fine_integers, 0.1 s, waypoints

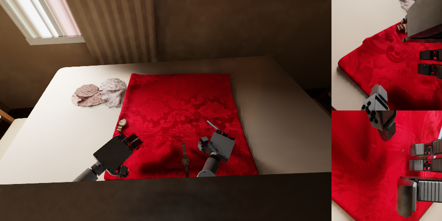R 359 -233 22, 16 10 -98, -41 91 3, 43, tips -59 -65 137, -69 -115 136, -45 -133 134, -6 -90 64. L 295 173 93, 3 7 -100, 97 -24 1, 84, tips -58 67 139, -76 160 130, -55 188 129, -11 105 32. Base. Camera 55 3 718, 62 -1 -78, -3 -100 -2
35908,-23298,2163,-6173,28961,953,4258,-5939,-6529,13741,-6923,-11541,13580,-4495,-13260,13428,-577,-9012,6351,29532,17292,9274,-24479,-19089,-978,8414,-5826,6668,13915,-7602,15953,13007,-5529,18785,12936,-1115,10497,3237,0,0,0

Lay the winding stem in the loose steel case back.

35851,-23106,1967,-6167,28963,949,4612,-5941,-6547,13729,-6902,-11499,13555,-4475,-13219,13406,-573,-9022,6388,29553,17297,9335,-24566,-19085,-946,8641,-5811,6724,13881,-7526,15805,12993,-5465,18664,12950,-1116,10497,3233,-1,-2,3
